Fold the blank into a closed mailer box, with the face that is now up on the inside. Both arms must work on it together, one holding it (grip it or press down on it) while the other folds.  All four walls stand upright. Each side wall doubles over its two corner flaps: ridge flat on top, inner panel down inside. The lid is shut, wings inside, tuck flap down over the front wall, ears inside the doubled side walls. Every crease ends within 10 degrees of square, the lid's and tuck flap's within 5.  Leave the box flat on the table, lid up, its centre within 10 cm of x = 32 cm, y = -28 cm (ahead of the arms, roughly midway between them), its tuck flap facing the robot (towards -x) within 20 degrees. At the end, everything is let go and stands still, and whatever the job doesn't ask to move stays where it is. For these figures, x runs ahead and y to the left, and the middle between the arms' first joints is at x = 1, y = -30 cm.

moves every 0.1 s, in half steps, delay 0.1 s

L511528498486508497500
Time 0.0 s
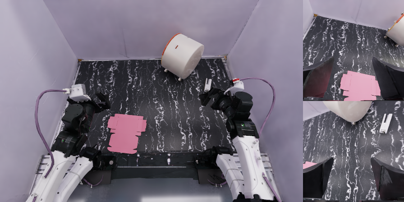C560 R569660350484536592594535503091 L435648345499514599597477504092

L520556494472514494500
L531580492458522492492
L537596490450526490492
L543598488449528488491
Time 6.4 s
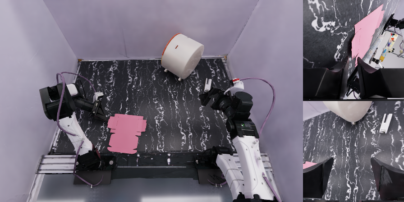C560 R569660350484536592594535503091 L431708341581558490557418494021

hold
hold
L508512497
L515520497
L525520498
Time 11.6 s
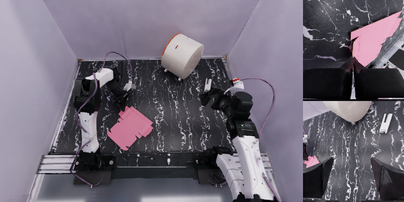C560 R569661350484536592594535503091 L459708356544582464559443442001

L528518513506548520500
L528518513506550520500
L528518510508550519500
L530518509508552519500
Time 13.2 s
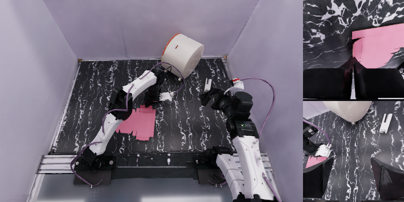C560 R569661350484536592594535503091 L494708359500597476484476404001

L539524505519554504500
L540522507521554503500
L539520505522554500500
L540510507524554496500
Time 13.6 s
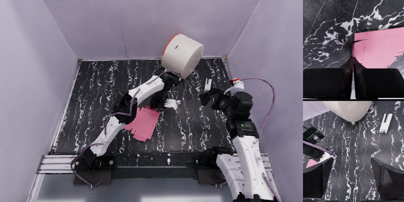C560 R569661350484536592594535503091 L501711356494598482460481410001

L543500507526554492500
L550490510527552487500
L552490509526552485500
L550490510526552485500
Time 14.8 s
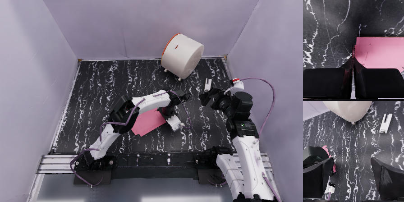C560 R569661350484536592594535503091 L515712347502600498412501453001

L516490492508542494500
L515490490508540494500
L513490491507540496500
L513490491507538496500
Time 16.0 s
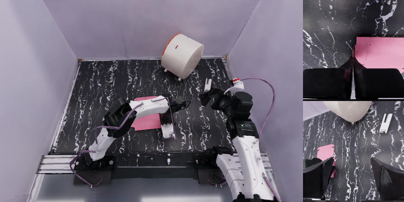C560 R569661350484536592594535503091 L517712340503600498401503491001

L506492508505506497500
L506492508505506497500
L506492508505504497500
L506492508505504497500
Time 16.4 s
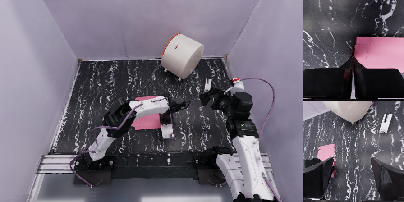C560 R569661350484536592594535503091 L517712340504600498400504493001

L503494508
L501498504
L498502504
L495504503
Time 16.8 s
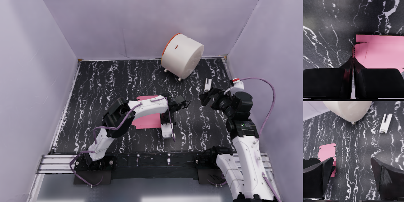C560 R569661350484536592594535503091 L518711341506600499400506494001

L495502503
L495502503
L497502502
hold
hold
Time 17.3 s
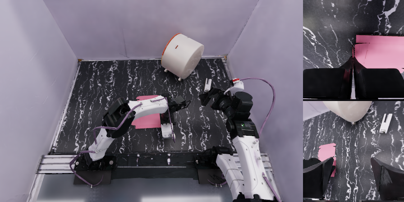C560 R569661350484536592594535503091 L518711341506600500400506494001

hold
hold
L497502499499498503518
L497502499499498503518
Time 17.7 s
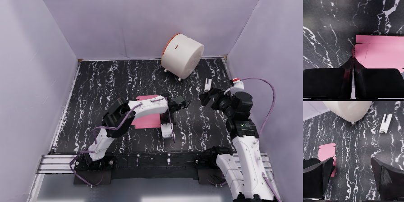C560 R569661350484536592594535503091 L518711341506600500400506494003

L499502498498498501515
hold
hold
hold
hold
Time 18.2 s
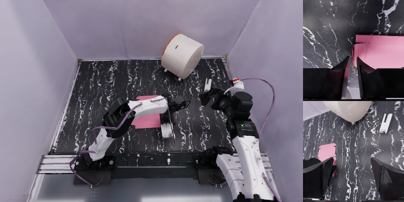C560 R569661350484536592594535503091 L518711341505600500400505494018

L507500500
L513500501501498497500
L520500501501498494500
L522506500501498494500
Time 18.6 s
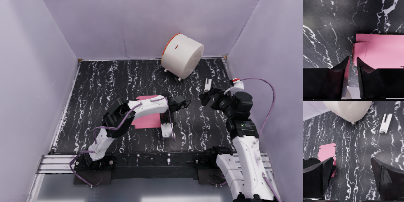C560 R569661350484536592594535503091 L518710342505600500400505494018

L527506501500498493500
L533506499500498493500
L536506500499498491500
L535512498499498491500
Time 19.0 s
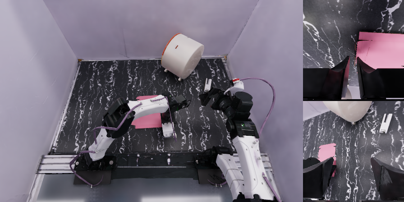C560 R569661350484536592594535503091 L520708342508600502401508492018

L527518497498500494500
L522518497
L517502496498498497500
L514488496
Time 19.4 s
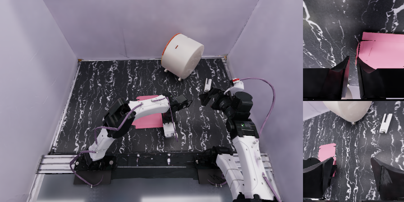C560 R569661350484536592594535503091 L521709342508600502401508492018

L514474496498494497500
L508468494496494498500
L482472491498484497500
L459476489497476495500
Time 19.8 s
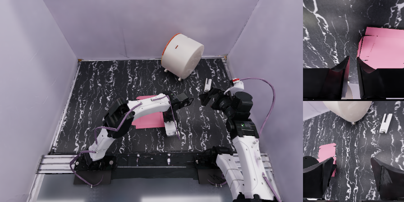C560 R569661350484536592594535503091 L522705343510600502401510489018

L439476488497468492500
L436464494501462487500
L455468504496458479500
L468480509489456473500
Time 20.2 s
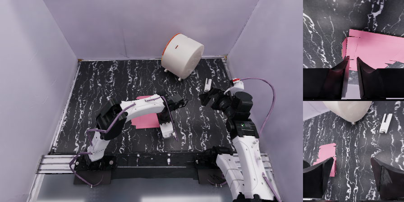C560 R569661350484536592594535503091 L511702339508600502404509474018

L479494509483454471508
L483502504479454468508
L487500499478456467510
L492494498478456464505
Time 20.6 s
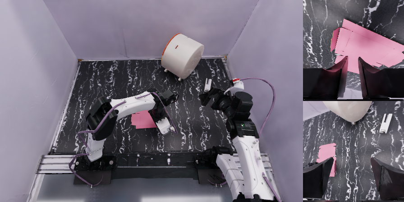C560 R569661350484536592594535503091 L505702340518598497413514452027

L494490499478456464507
L494490499477456462500
L494492499477456462507
L493492500477456462505
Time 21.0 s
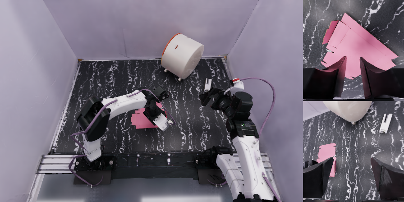C560 R569661350484536592594535503091 L500702340531595492428518433034

L496490501477458462507
L498490504477458462500
L499490503477458462507
L497490502477458462505
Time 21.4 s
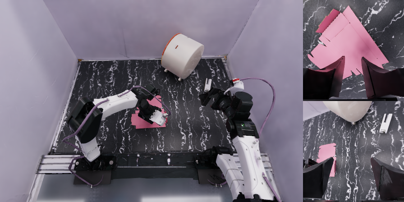C560 R569661350484536592594535503091 L495703340543590491447517417042

L497488502479458461507
L498486504479458461500
L499484506481458460507
L500484507481458460505
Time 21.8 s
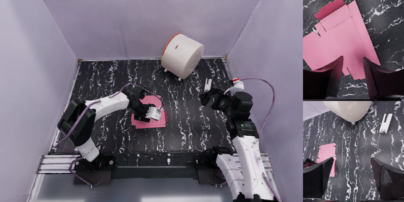C560 R569661350484536592594535503091 L491703339555583493470512406049

L507486507486470468500
L510484508488474467500
L511484509489476469500
L504486507487476470500
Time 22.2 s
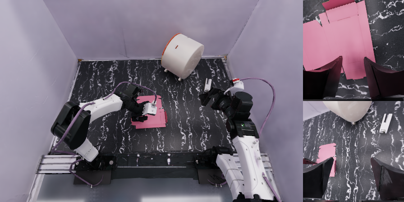C560 R569661350484536592594535503091 L488703339564577496487506401052

L501484509488476472508
L504482509491476472508
L504484507491478472506
L506484506495482474500
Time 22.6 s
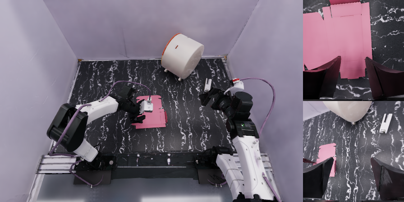C560 R569661350484536592594535503091 L486703339569572501501500400060

L511484509497490478500
L516484509502496482500
L517484508504500485500
L516486506504502488500
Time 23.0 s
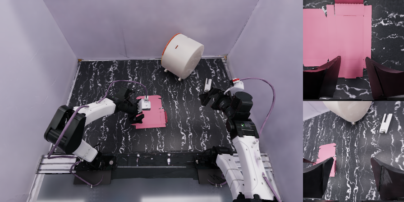C560 R569661350484536592594535503091 L485702340572569503507497400060

L515488504504502488500
L512490504503502491500
L508492504503502493500
L504494502
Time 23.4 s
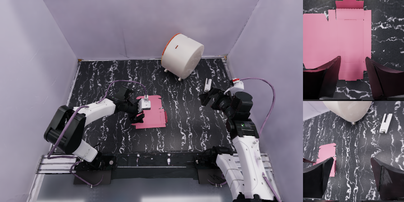C560 R569661350484536592594535503091 L487701340575566503506498400060

hold
hold
hold
hold
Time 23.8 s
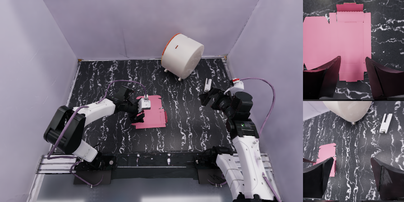C560 R569661350484536592594535503091 L488701340576565503505499400060

R474514501493498500494
R447530504484494498494
R424544505477492498495
R444538506480498499500
R454534507482504498492
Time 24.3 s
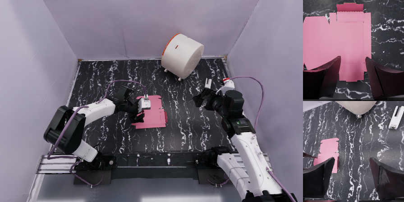C560 R558667350476545586594534508086 L488701340576565503505499400060

R453528509484506498493
R436528509483502499495
R446514509487502499500
R448508516490504499493
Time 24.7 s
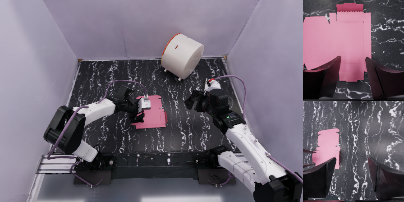C560 R549676350475557578594532506079 L487701340576565503505498400060

R445506518491504501493
R427512517487500502495
R442508517489502502500
R440506518492502503492
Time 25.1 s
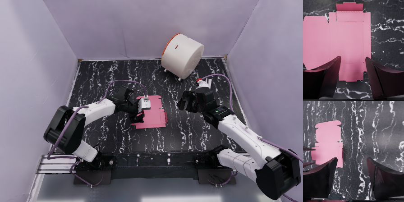C560 R540682351475566571595531505072 L487701340576565503505498400060

R436506519492502503492
R420512520488500503495
R433508518491500504500
R435508517491500504493
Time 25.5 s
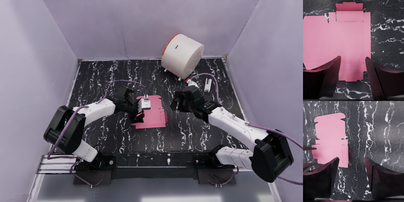C560 R530688351474573563595530505064 L487701340576565503505498400060

R432510517491500504493
R418516518488498503495
R431514515489498502500
R441510513489500502493
